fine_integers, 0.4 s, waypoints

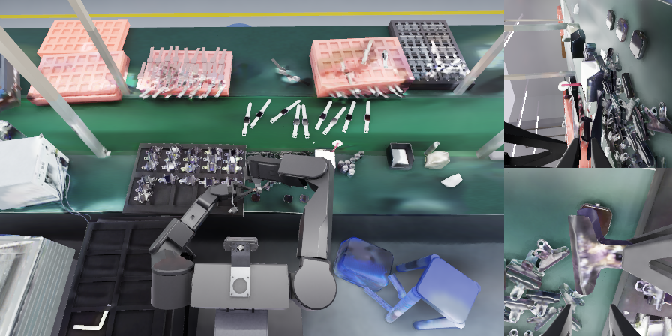R 489 -30 147, -1 -1 -100, -19 98 0, 25. L 446 -5 126, 18 -97 -17, -3 17 -98, 8. Camera -86 -47 1352, 47 3 -88, 2 -100 -2
48858,-2997,14725,2951,-31183,83,2496,44599,-536,12624,-2133,23105,-19362,762

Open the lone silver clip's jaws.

49532,-2664,17213,-3126,-31447,87,6399,43881,2045,13084,-2090,23104,-19433,0
